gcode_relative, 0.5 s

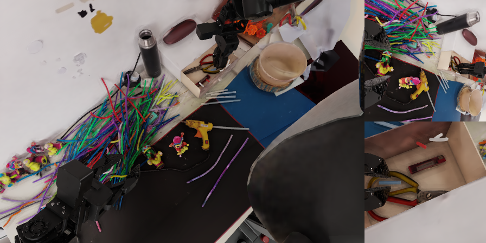R 421 -247 17, -3 19 -98, 92 -38 -10, 15. L 304 261 213, 20 -68 -71, -96 -29 0, 49. Camera 159 195 754, 23 -21 -95, -68 -73 0

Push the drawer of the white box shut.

T1 G91 G1 X-12.7 Y8.9 Z66.8 A5.2 B-7.0 C-14.4 S14.3
T2 G91 G1 X0.0 Y0.0 Z0.0 A0.0 B0.0 C0.0 S50.3
